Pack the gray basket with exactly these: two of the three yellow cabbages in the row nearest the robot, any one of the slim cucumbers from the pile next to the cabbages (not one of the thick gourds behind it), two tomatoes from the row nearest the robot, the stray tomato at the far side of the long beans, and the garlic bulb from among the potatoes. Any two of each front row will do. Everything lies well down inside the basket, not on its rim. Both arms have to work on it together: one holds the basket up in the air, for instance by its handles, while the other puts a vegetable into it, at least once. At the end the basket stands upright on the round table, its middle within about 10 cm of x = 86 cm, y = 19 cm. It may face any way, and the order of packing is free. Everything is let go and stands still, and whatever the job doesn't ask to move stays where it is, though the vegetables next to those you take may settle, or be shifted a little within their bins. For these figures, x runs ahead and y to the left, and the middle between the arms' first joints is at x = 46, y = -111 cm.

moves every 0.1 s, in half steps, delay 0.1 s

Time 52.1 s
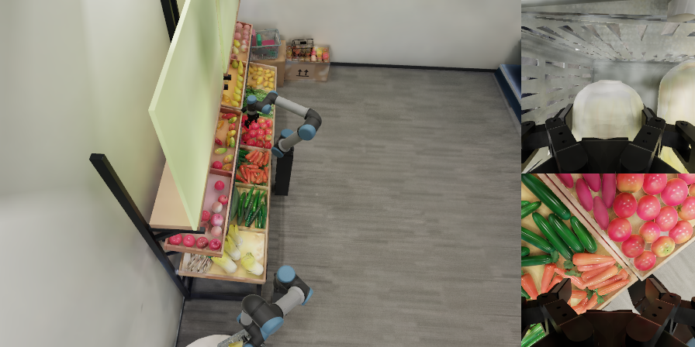C556 R500999726500600501571499571085 L492999332496597525549524416068

hold
L499500497499500502516
L499500497499500502516
L498498499498500499516
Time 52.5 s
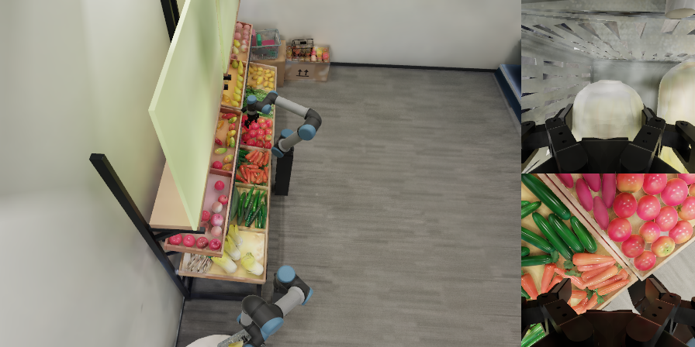C556 R500999726500600501571499571085 L492999332495597525549524416068

L500498500498500499516
L500500500500500500516
L502498501
L501498503
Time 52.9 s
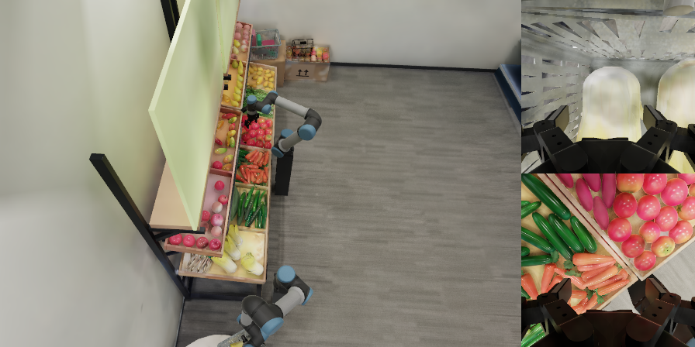C556 R500999726500600501571499571085 L492999332495597524549524416084

hold
hold
hold
hold
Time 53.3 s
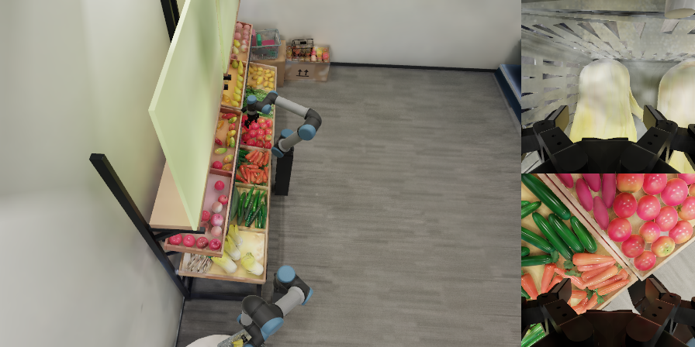C556 R500999726500600501571499571085 L492999332495597525549524416084

hold
L498476495498500499500
L497454492
L497412488493500497500
L499376484487502494500
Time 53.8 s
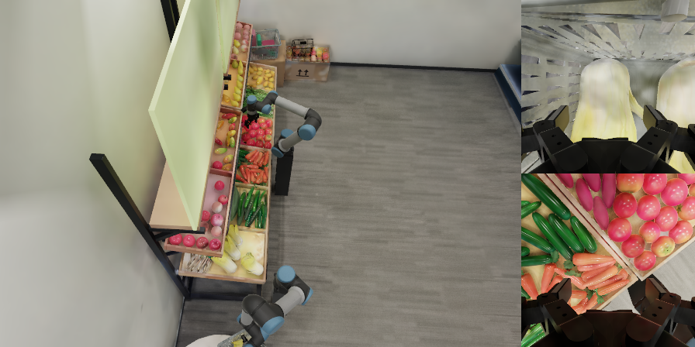C556 R500999726500600501571499571085 L492999332495597524549524416084

L501348485479504492500
L502330486472508489500
L505320489466510488500
L505316489462510487500
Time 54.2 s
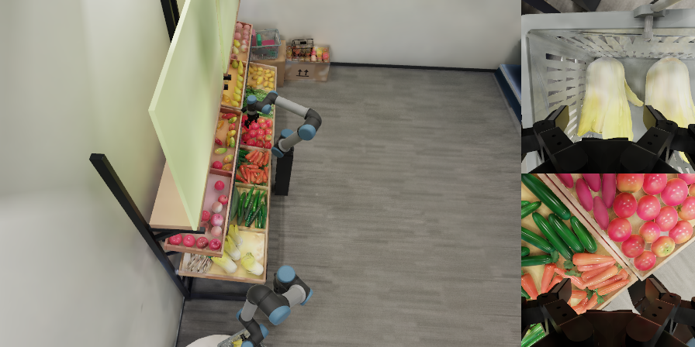C556 R500999726500600501571499571085 L492999330498599517548516414084

L505360494470508488500
L506360487472508489500
L506358483472508489500
L506350459477506493500
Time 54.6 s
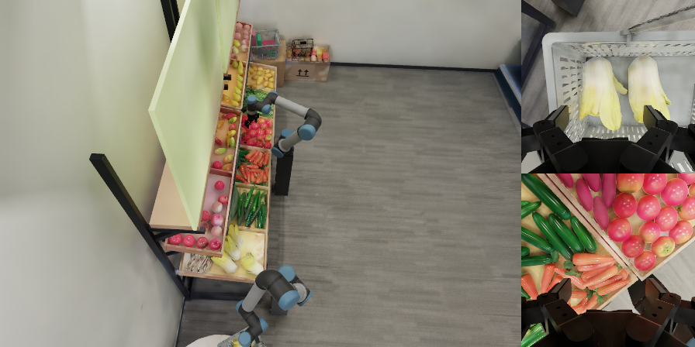C556 R500999726500600501571499571085 L492999328503600503545501411084

L505344438482504496500
L505352410490500502500
L505360385499496506500
L505398405502496505500
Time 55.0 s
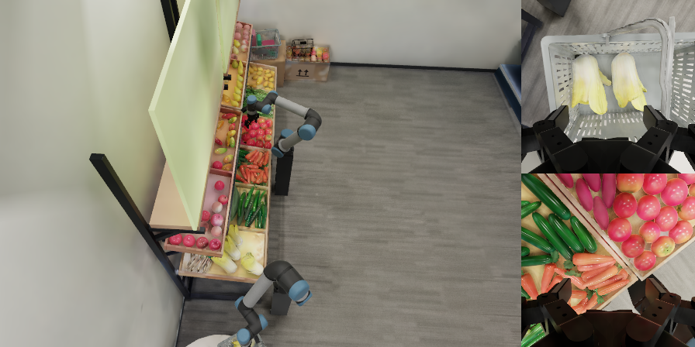C556 R500999726500600501571499571085 L493999322505600495543494410084

L506404394507494508500
L505406387508494511500
L503426409507494508500
L503448433506496507500
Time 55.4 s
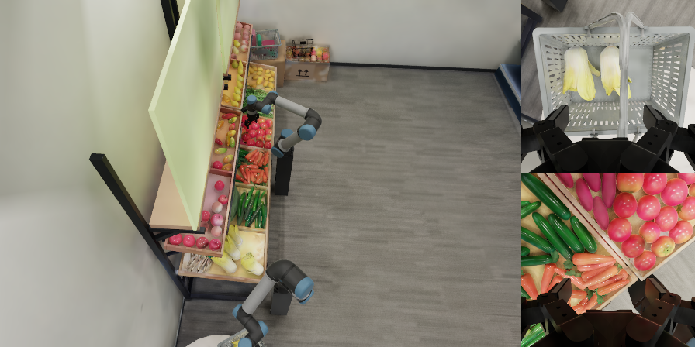C556 R500999726500600501571499571085 L494999309502600498545497411084

L502472459
L501488478
L501496489
L501500494
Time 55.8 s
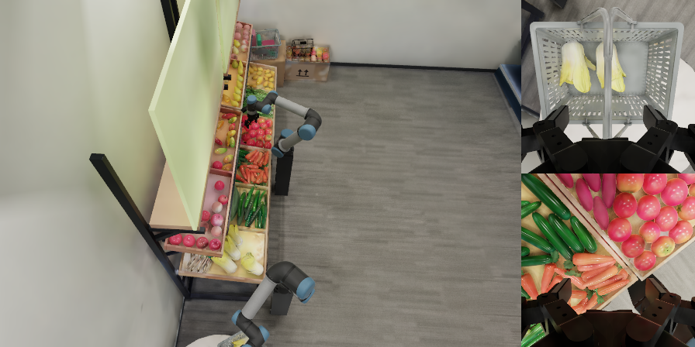C556 R500999726500600501571499571085 L494999303499600499546500411084

hold
hold
hold
hold
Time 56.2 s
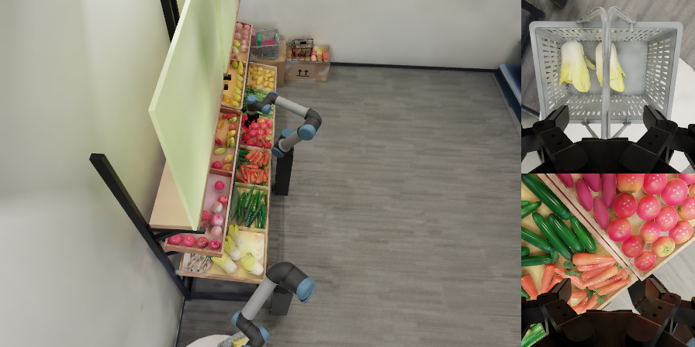C556 R500999726500600501571499571085 L494999302499600500547500412084

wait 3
L496534498
L496610498
L499680502
L504698506501500498500
L506660507
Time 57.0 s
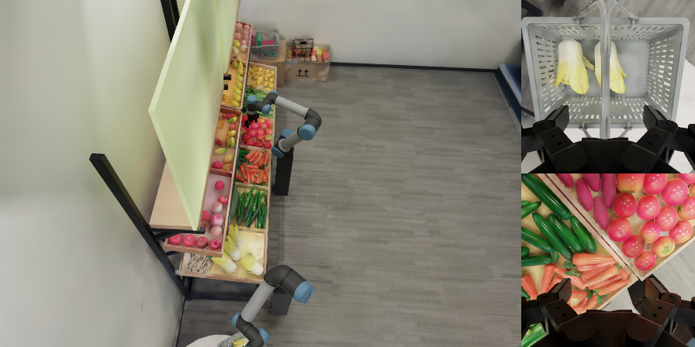C556 R500999726500600501571499571085 L494999302499600500547500412084

L506606507
L504560506
L502530505
L501514503
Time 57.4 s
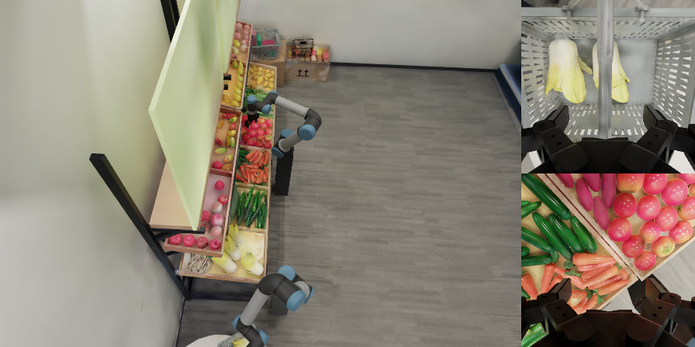C556 R500999726500600501571499571085 L494999302500600500547500412084

L501506503
hold
hold
hold
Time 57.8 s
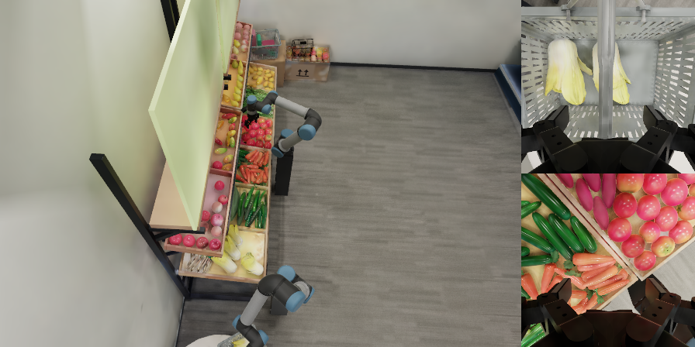C556 R500999726500600501571499571085 L494999303500600500547500412084

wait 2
L500498500500500500460
L500498500500500500460
L500498500500500500460
hold
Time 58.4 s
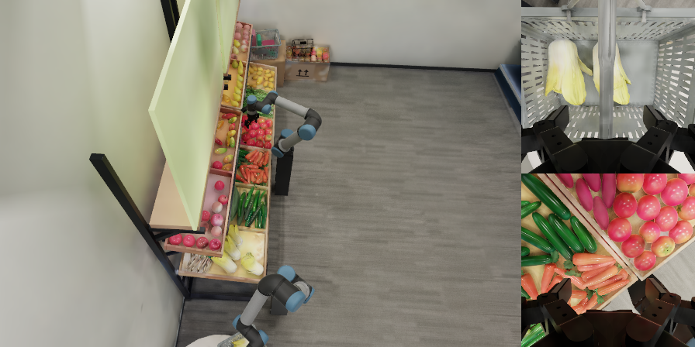C556 R500999726500600501571499571085 L494999303500600500547500412079

L500498500500500500460
L498498499500500500460
L498498499500500500460
L498498499500500500460
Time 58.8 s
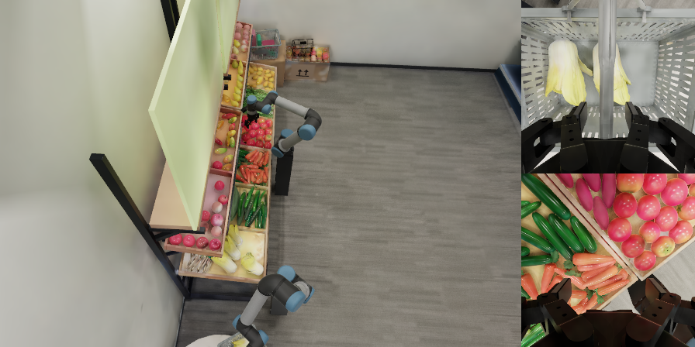C556 R500999726500600501571499571085 L494999303500600500547500412040

L499498497500500500464
L499498497499500502476
L499498497499500502483
L499498497499500502483
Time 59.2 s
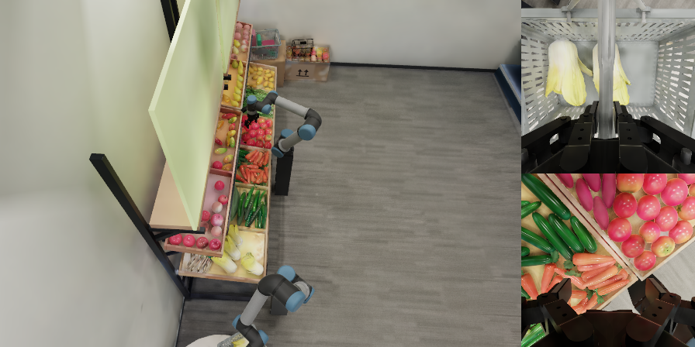C556 R500999726500600501571499571085 L494999303500600500547500412017

L499498497500500500483
hold
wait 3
L508482497
L517464492
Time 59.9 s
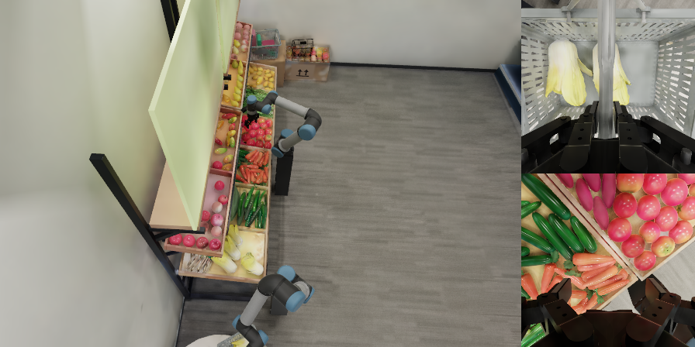C556 R500999726500600501571499571085 L494999303500600500547500411017

L533428487
L545398479
L540412481
L531434486
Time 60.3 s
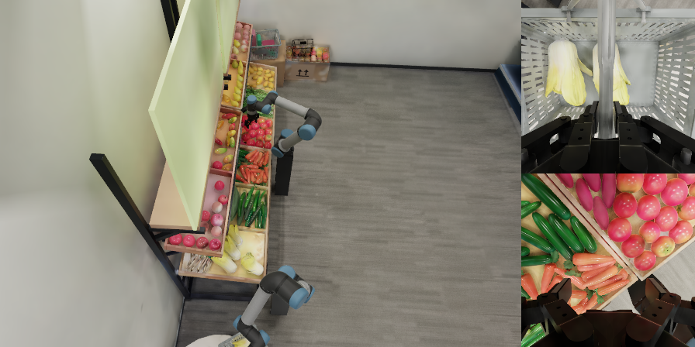C556 R500999726500600501571499571085 L497999301500600501547500412017

L517462492
L509480495
L503492499
L503496499
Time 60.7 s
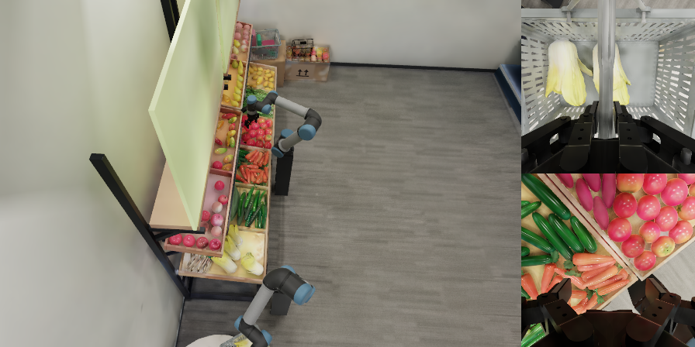C556 R500999726500600501571499571085 L500999300500600501547500412017

L500500500
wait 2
L497504501
L504504497
L522506486500494500490
L550508468500488500490
L587512446500480500490
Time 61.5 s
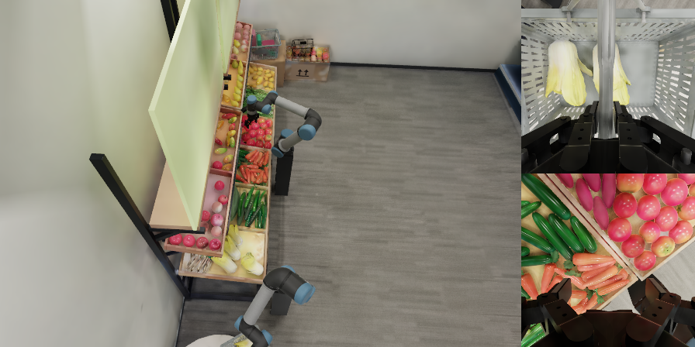C556 R500999726500600501571499571085 L501999299500600500547500412017

L628516425500470500490
L671520408500460500490
L715524400500452500490
L759528396500444500490
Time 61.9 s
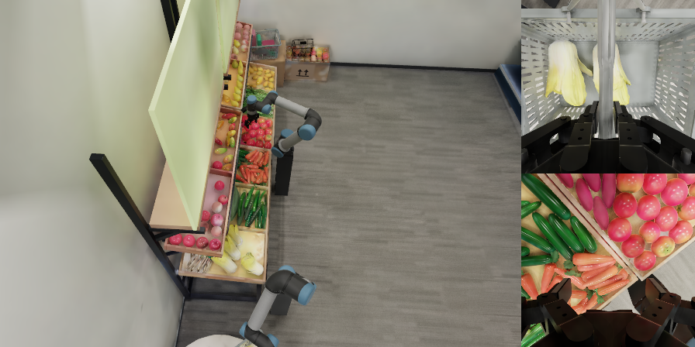C556 R500999726500600501571499571085 L515999291500600500557500418017

L711524423500456500490
L742528428500452500490
L777532443500446500490
L725526458502456501490
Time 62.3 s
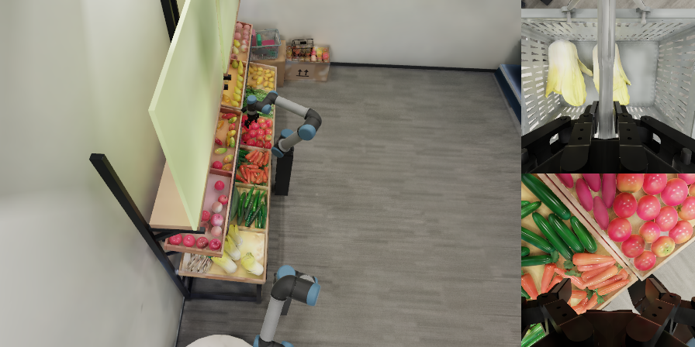C556 R500999726500600501571499571085 L543999280500600500573500431017

L772530471502448501490
L704524484502462501490
L757530499502452501490
L808536521502444501490
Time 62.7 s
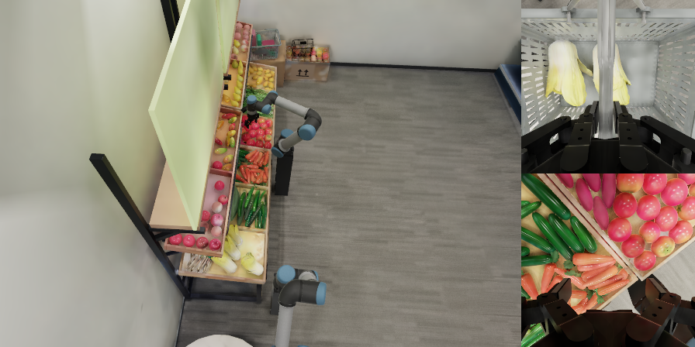C556 R500999726500600501571499571085 L572999275500600500585500447017

L756532524502452501490
L803538552500444500490
L723530548500460500490
L768536578500450500490
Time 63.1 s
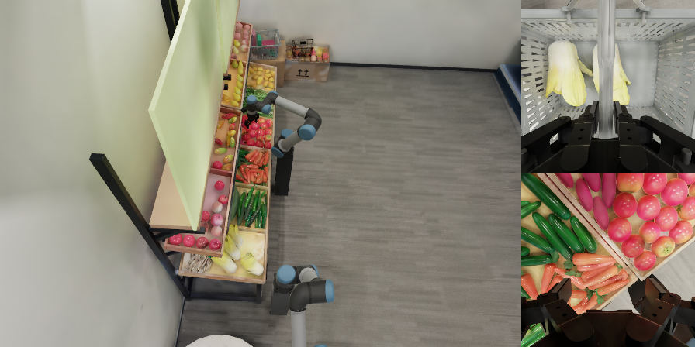C556 R500999726500600501571499571085 L606999278500600500594500466017

L702528564502462501490
L751534601502452501490
L692528581502464501490
L738534623502454501490
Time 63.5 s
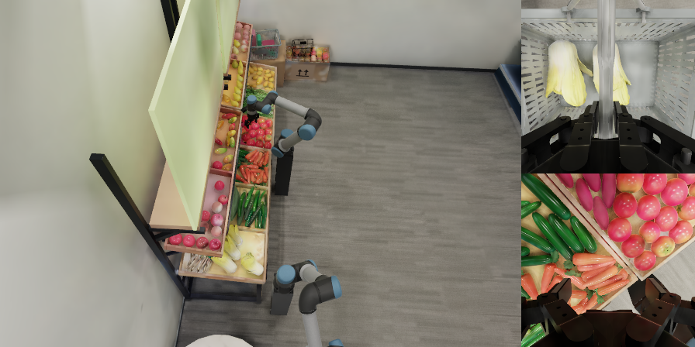C556 R500999726500600501571499571085 L634999286500600500599500484017

L680528600502464501490
L723536642502456501490
L667530614502466501490
L702536657500458500490
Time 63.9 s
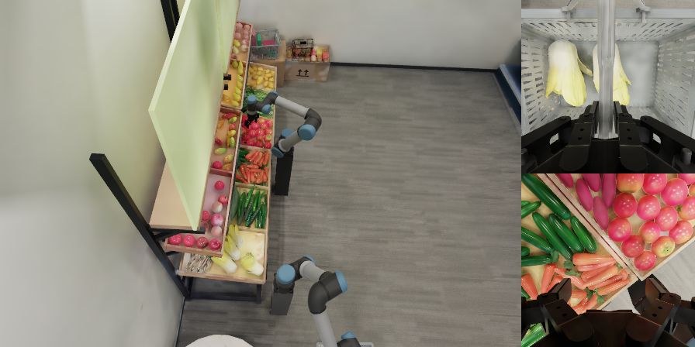C556 R500999726500600501571499571085 L659999299500600500600500501017

L723540693500450500490
L679534664500460500490
L688536692500456500490
L682538710502454501490
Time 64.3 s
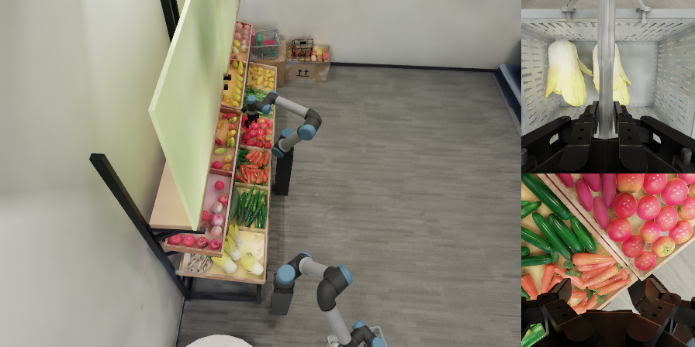C556 R500999726500600501571499571085 L683999318500600500598500519017

L639532669502464501490
L635534683502462501490
L621532683502464501490
L610532680499466502490
